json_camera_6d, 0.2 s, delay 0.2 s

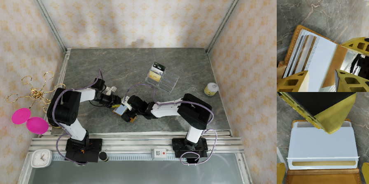R -69 111 1005, -56 6 82, 54 -73 42, 92. L -114 80 1013, 77 33 55, 64 -40 -66, 27. Camera 960, 2 -49 -87
{"right": {"position": [-0.069, 0.111, 1.005], "rotation": [-0.625, -0.685, -0.375, 0.542, -0.726, 0.422], "gripper": 0.092}, "left": {"position": [-0.114, 0.080, 1.013], "rotation": [-0.006, -0.856, 0.517, 0.640, -0.401, -0.656], "gripper": 0.027}}

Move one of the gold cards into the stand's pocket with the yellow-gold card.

{"right": {"position": [-0.073, 0.110, 1.009], "rotation": [-0.622, -0.686, -0.377, 0.544, -0.726, 0.422], "gripper": 0.093}, "left": {"position": [-0.116, 0.091, 1.017], "rotation": [0.001, -0.851, 0.525, 0.667, -0.390, -0.635], "gripper": 0.028}}
